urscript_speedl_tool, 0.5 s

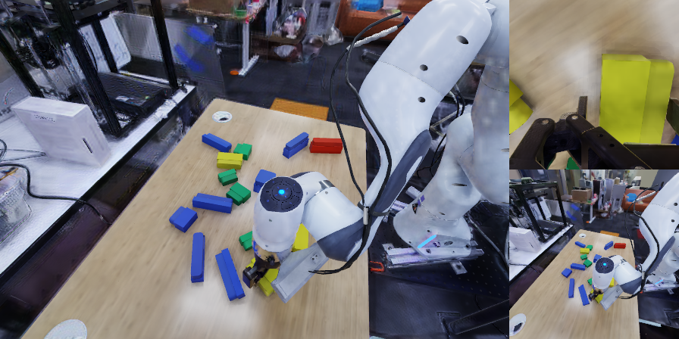R 61 662 260, 0 100 0, -76 0 -65, 76. Camera 686, 3 72 69, 100 -5 0

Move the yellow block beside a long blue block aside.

speedl(in_tool([0.000, 0.000, 0.002, 0.00, 0.00, 0.00]), a=5)
rq_move(44)
